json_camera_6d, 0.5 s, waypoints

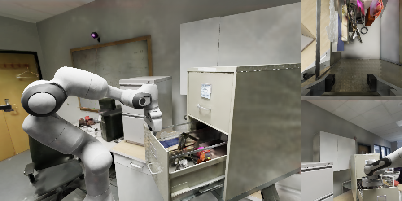R 9 184 838, 5 97 23, 35 20 -92, 60. Camera 783, -5 -97 -23
{"arm": {"position": [0.009, 0.184, 0.838], "rotation": [0.937, -0.125, 0.326, 0.345, 0.199, -0.917], "gripper": 0.060}}

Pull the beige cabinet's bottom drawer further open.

{"arm": {"position": [-0.012, 0.187, 0.831], "rotation": [0.938, -0.125, 0.324, 0.344, 0.200, -0.918], "gripper": 0.060}}
